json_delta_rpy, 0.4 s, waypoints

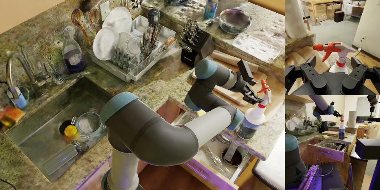R 472 -413 448, 11 -86 -50, -99 -13 1, 85. Camera -217 -4 1247, 62 6 -78, 10 -100 0

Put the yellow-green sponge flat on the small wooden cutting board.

{"arm": {"position": {"x": 0.0, "y": 9.4, "z": 5.7}, "rotation": {"roll": 0.0, "pitch": -0.1, "yaw": 0.0}}}
